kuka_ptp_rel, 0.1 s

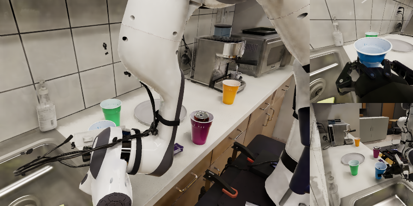R joints 39 41 8 -122 -102 104 -21, 537 241 200, 84 -47 -25, -49 -87 0, 72. Camera 5 545 654, 61 -65 -46, -73 -69 0

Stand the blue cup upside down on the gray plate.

PTP_REL {A1 -0.13, A2 -1.90, A3 0.14, A4 -0.81, A5 0.48, A6 0.31, A7 -1.09}
GRIP(72.7)
